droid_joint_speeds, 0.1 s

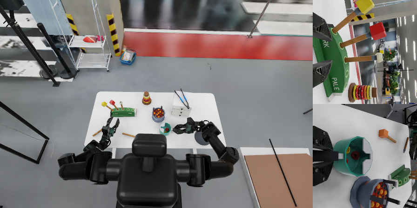R joints -23 -55 41 -81 -26 -5 59, 423 -199 53, 11 81 -58, 99 -14 -1, 20. L joints -10 60 -57 -88 48 -34 22, 507 312 84, 97 -18 -16, -19 -98 -8, 40. Camera -169 -22 1339, 55 -1 -83, 1 -100 2

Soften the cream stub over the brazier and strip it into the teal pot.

[0.00, 0.00, 0.00, 0.00, 0.00, 0.00, 0.00, 1.00, -0.08, -0.53, 0.05, 0.14, -0.33, -0.03, 0.45, 0.58]
